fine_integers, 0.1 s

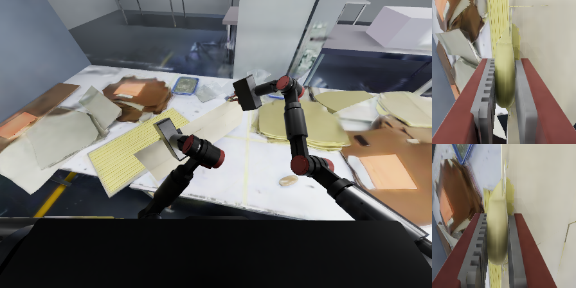R 728 -76 335, 57 53 -63, -47 -42 -78, 9. L 467 217 338, 58 53 -62, -47 -41 -79, 9. Base. Camera 109 2 786, 59 0 -81, 1 -100 0
72800,-7619,33480,-20925,9259,-4374,940,46750,21715,33763,-20741,9328,-4397,947,0,0,0

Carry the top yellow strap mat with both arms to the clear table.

72176,-8181,32631,-21339,9430,-4183,691,46164,21215,32865,-21172,9533,-4333,673,25,23,4
